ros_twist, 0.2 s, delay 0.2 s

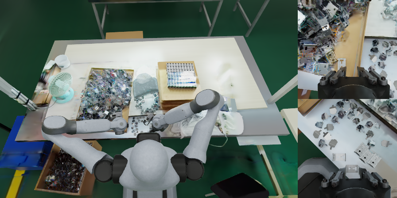R 326 -38 41, 12 12 -98, 69 -72 0, 34. L 371 192 66, 35 3 -94, 10 -99 1, 28. Camera -135 -1 1319, 52 -1 -86, -3 -100 -1

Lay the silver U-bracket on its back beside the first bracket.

right_twist: {linear: {x: 0.000, y: 0.000, z: 0.000}, angular: {x: 0.00, y: 0.00, z: 0.00}}
right_gripper: {position: 0.000}
left_twist: {linear: {x: -0.020, y: 0.031, z: 0.018}, angular: {x: 0.00, y: -0.04, z: 0.01}}
left_gripper: {position: 0.036}
